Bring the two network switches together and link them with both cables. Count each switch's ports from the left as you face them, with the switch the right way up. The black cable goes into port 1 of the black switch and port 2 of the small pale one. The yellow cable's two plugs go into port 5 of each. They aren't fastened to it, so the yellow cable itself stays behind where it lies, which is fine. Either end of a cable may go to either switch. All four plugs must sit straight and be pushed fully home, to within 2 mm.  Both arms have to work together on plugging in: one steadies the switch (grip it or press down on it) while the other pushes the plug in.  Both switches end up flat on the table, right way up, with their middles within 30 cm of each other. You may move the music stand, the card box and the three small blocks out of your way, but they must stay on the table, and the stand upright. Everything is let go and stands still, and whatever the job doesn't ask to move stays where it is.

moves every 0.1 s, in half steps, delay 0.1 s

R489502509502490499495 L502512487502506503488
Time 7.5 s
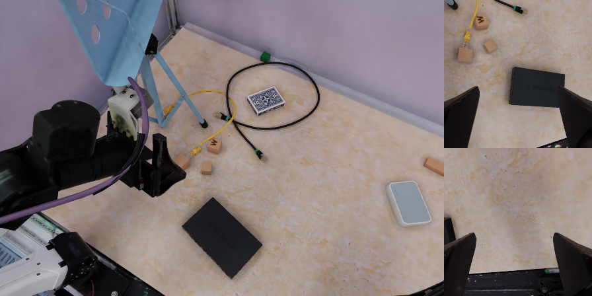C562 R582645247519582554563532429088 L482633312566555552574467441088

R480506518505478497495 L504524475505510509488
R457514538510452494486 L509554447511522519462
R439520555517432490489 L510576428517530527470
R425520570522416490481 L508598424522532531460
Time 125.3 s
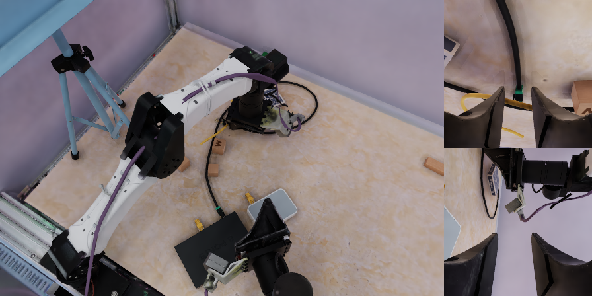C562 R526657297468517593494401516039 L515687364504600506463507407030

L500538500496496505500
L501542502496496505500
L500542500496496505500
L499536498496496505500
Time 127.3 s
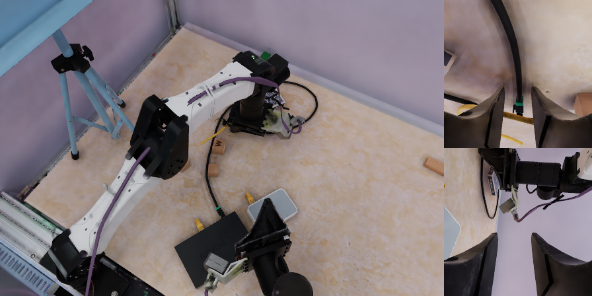C562 R526657297468517593494401516039 L516691364502600506464506407030

L497508499
L497508499
L499508498498500501470
L497508499498500501470
L500508500497500499480
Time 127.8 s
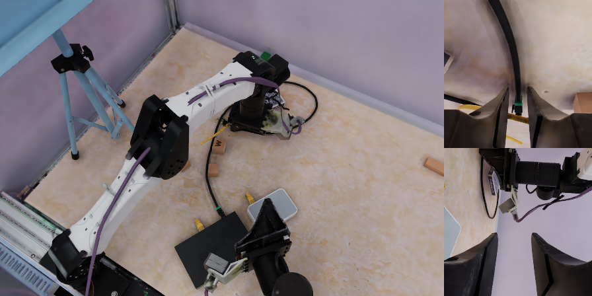C562 R526657297468517593494401516039 L515691364501600505465505407005

L501506502
L503506501
L504506500
L504506500
L504506500
L506504499
L508500498
L521498493502502495496
L533496489503502494496
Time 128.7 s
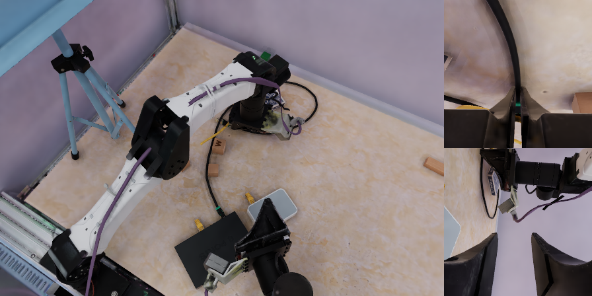C562 R526657297468517593494401516039 L515691364501600505464505407005

L545496486506500490496
L560496480508500486496
L571496476509502483496
L581494473507502480496
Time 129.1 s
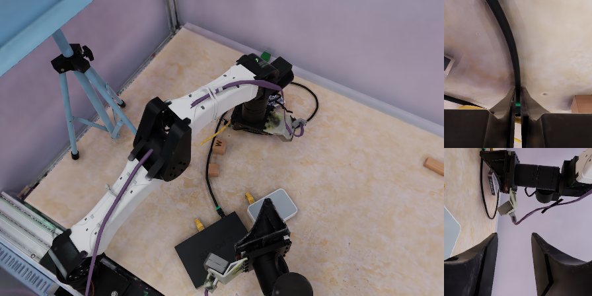C562 R526657297468517593494401516039 L516691364499600509465508407005

L586494470505504476496
L586494470502504476496
L573474475504504475496
L555454480504502475496
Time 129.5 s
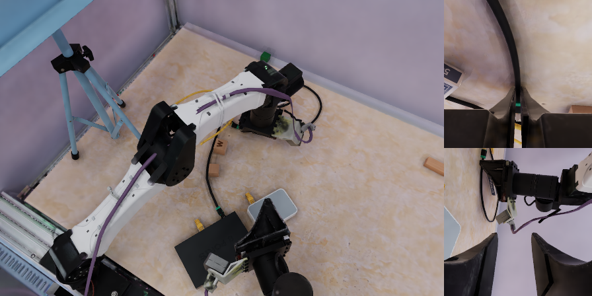C562 R526657297468517593494401516039 L523691361502599513464513407005

L539436487504502475496
L535416489505502472496
L532412484503490473496
L526406481504478475496
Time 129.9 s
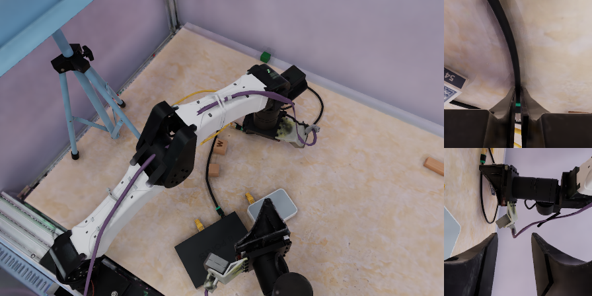C562 R526657297468517593494401516039 L525691360506599513466514407005

L515392473502452476496
L504378466502430476496
L493364463502412476496
L487350461503402477496
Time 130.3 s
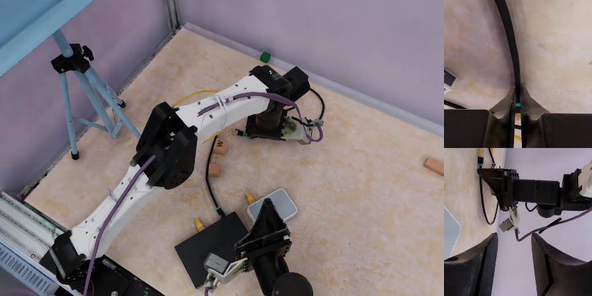C562 R526657297468517593494401516039 L525690355506599511490512401005

L485346465504396479496
L482350464505394481496
L473372460503392485496
L466396455497392490496
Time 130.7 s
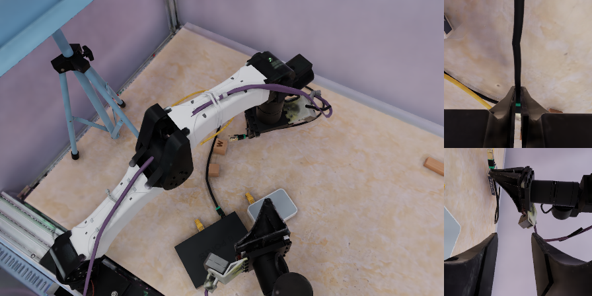C562 R526657297468517593494401516039 L525678351506599513537510408005

L464408456496392493496
L467404461498392492496
L469410465500392491496
L469416465498392492496
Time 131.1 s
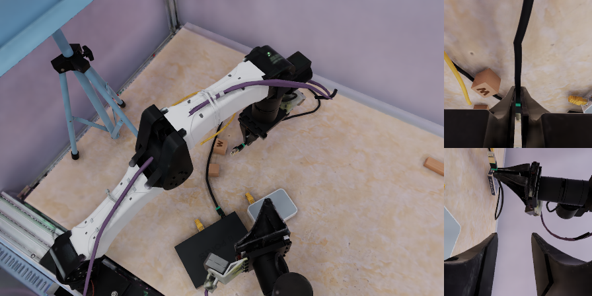C562 R526657297468517593494401516039 L523676345499600508575506434005

L465412467498392492496
L468404472500390488496
R494500522 L469404474500390488496
R487500542 L471406473500390488496
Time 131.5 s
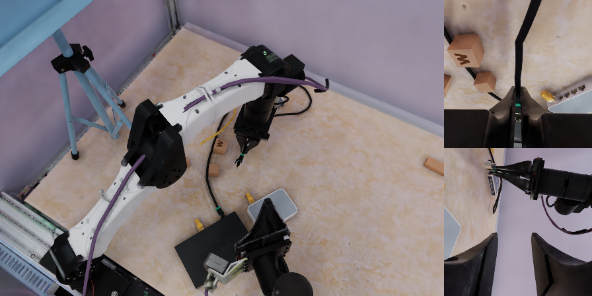C562 R526657297468517593494401516039 L518675339493600501597507476005

R473498575 L481412479502398487496
R466496602 L482418480502408487496
R468496594 L489424488504428486496
R476502571 L491428496507446487496
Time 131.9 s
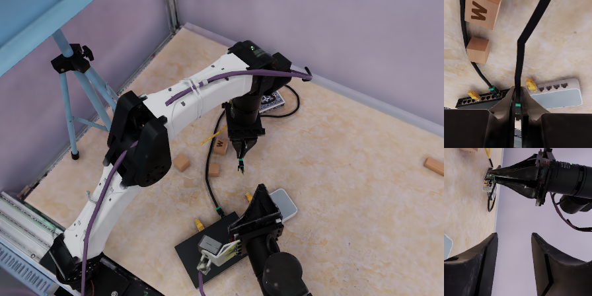C562 R522656308469516594495401515039 L515672334493600494598508519005

R487506537 L495430503511464487496
R491508521 L496432505511478487496
R494504515 L494432506512486489496
R494500515 L492432507512492489496
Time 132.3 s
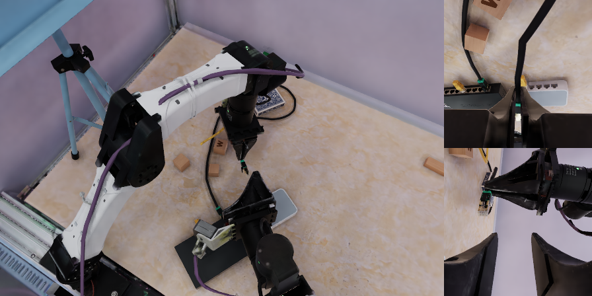C562 R521657311469517593495401516039 L515672334494600493595507531005

R494500515 L491430508512494489496
R495498516 L490432506510496490496
R496498514 L490434506510496490496
R499500507 L490446503508498493496
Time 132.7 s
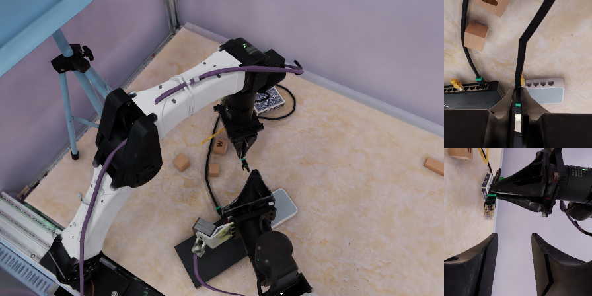C562 R520656313468517593495401516039 L515667335498600496594504533005

L493464499505498497496
L495484496
hold
hold
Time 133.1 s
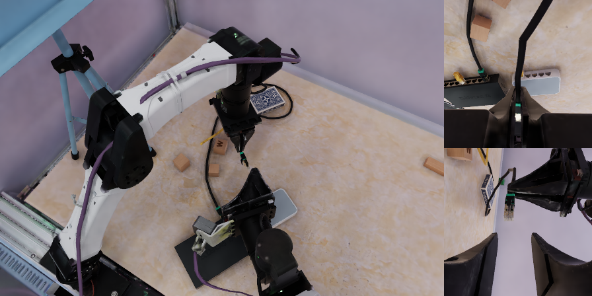C562 R520657313468517593494401516039 L514663335499600497594501534005

hold
L504502503
L504502503
L503504501
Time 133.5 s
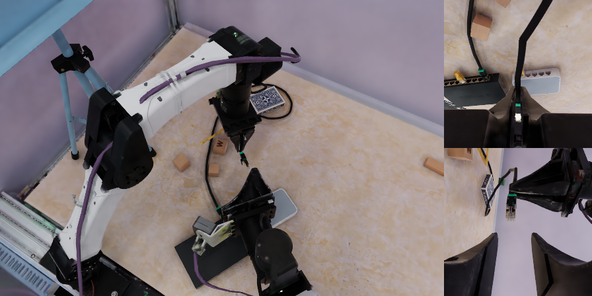C562 R520657313468517593494402516039 L514662335500600498594501534005

L501506502
L500508500
L500508500
L500506500
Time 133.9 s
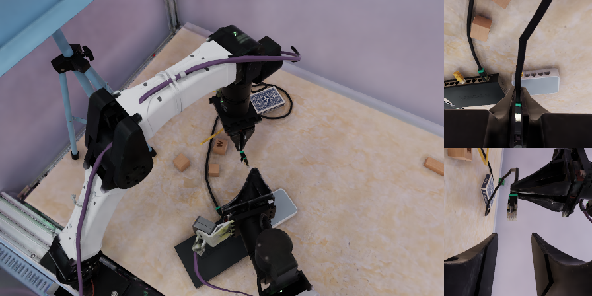C562 R520657313468517593494402516039 L514662335500600499594501534005

R498502508 L500506500
R496504518499500503500 L500506500
R494504526 L500506500
R493502529 L500506500
R491504528 L500506500
R490506526 L500506500
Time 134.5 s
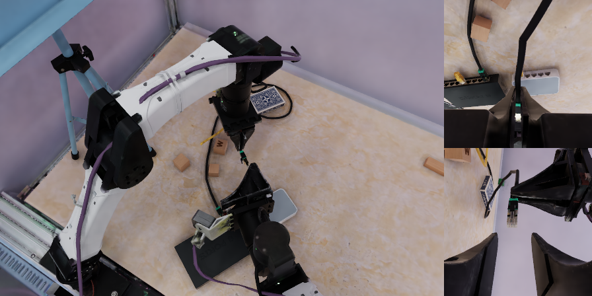C562 R519657317468517593494401516039 L514662335500600499594501534005

R490508526 L500506500
R490510526 L500506500
R492506518 L500506500
R494504510 L500506500
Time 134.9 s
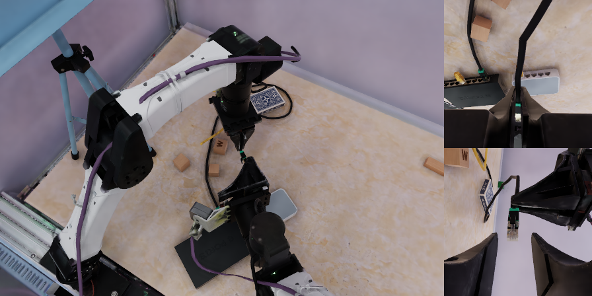C562 R518659322468517593495401516039 L514662335500600499594501534005

L500506500
L500506500
L500506500
R498498501499500503494
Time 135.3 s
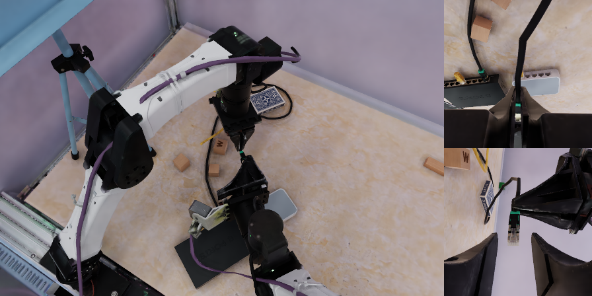C562 R518659322468517593494402516039 L514663335499600498594501534005

R500498500499500503494
R500498500499500503495
hold
hold
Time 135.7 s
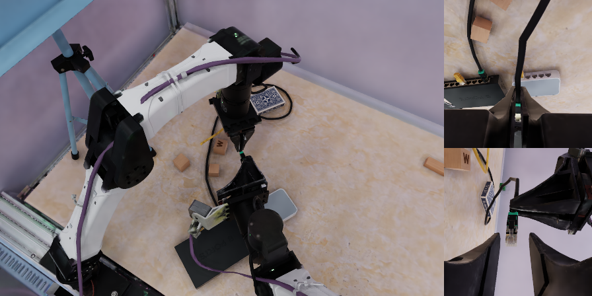C562 R517659322468518593495402517033 L514663335499600498594501534005

hold
R503496501500502500492
R500496500500502500492
R500496500500500500494
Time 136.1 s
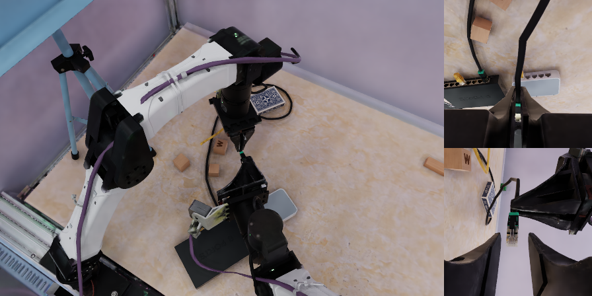C562 R517659322468518593495402517026 L514663335499600498594501534005

R502496499
R502496499
R502494499
R500496500503500501473
R502496499503500501473
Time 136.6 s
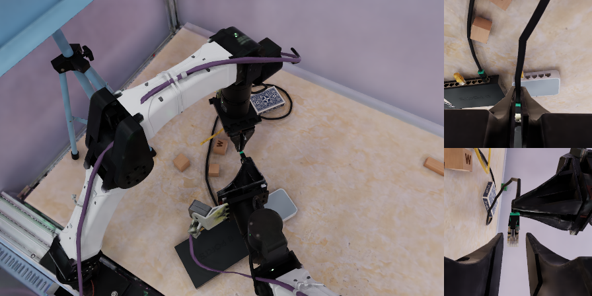C562 R517660322468518593495402518017 L514663335499600498594501534005

R502496499503500501483
R502496499503500501489
R502496499503500501489
R500496500503500501489
R500496500
R502496499
R502496499
R500496500
hold
hold
R500496500
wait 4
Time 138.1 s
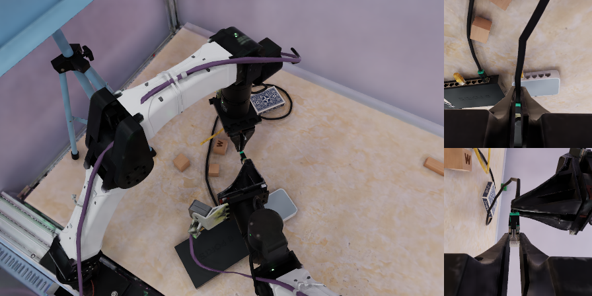C562 R518659322468518593496402517011 L514663335499600498594501534005

hold
hold
L500498500500500500526
L500498500500500500526
L500498500500500500522
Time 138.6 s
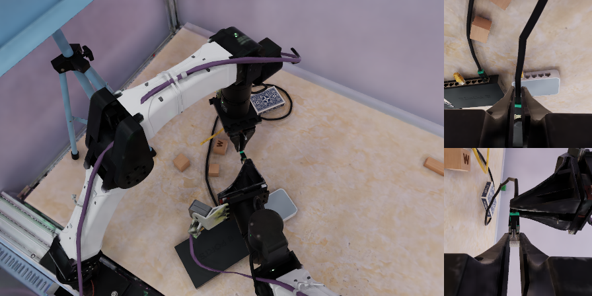C562 R517657322467514593497401514011 L514663335499600498594501534028

R502514499494500497490
R501522497490500494490
R501524497490500494490
R501522497490500494490
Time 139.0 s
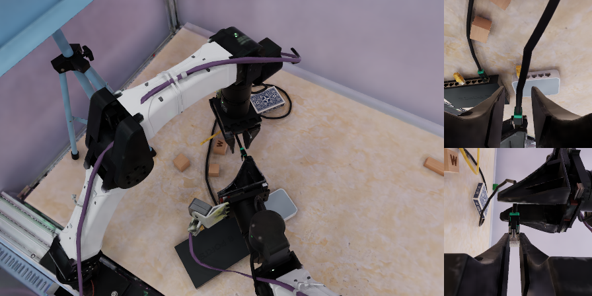C562 R517657322467513594497401513011 L514663335499600498594501534030

R502518499485502522490
R502512499479504548490
R502506499472506589490 L502498492
R501498502467508620490 L506498483
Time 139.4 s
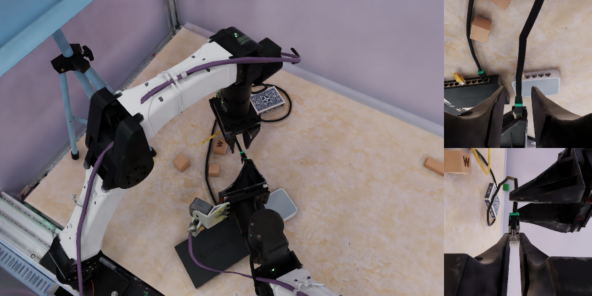C562 R518660322467517593511403522011 L514663335499600498594501534030

R498490501462510641490 L509498475
R496480500462510652490 L508498470
R493470499466510655490 L511494466
R490462499468510656490 L515486469504498495500
